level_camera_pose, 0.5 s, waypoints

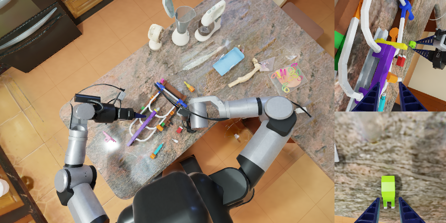R 158 940 86, 6 100 -4, 57 0 82, 26. L -120 854 123, 80 59 6, 60 -80 -4, 27. Camera 960, 0 99 17, 100 0 0
R540735272506600496557500582026 L470713281580559506560420496027

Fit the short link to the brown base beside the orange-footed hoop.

R540737272506600495557500582023 L470714281580560506560420495027
